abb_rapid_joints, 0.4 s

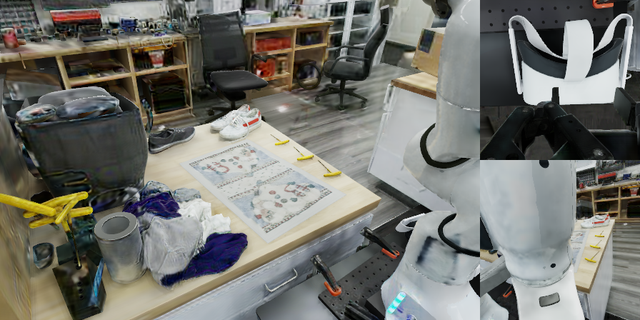R joints -100 -26 25 -164 17 125 0, 72 -266 160, 2 26 -97, 100 -4 1, 60. Camera -142 538 657, 72 -44 -53, -52 -85 0
MoveAbsJ [-100.4,-26.4,25.0,-164.1,17.4,124.9,0.4], vmax, fine, tool0;
g_MoveTo 60.0;

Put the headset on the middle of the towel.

MoveAbsJ [-100.5,-23.9,25.6,-165.7,17.8,128.7,0.6], vmax, fine, tool0;
g_MoveTo 59.9;
